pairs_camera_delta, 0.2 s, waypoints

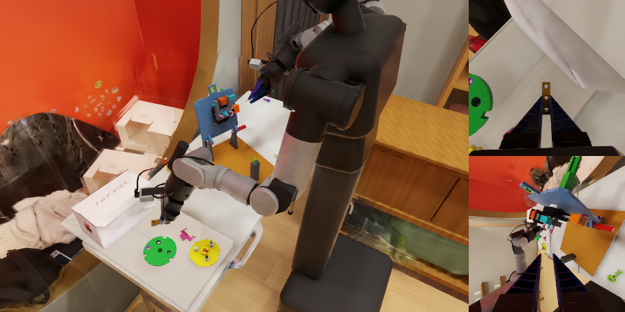R 61 -208 1206, -71 70 -3, 28 32 90, 25. L -248 219 1119, -49 69 53, -18 -67 72, 16. Camera 942, 0 -73 -68

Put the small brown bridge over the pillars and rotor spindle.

R: position x=+0 y=+0 z=+0 grip=+1 | L: position x=+0 y=+0 z=+0 rotation rx=+0.2 ry=+0.0 rz=+0.0 grip=-16
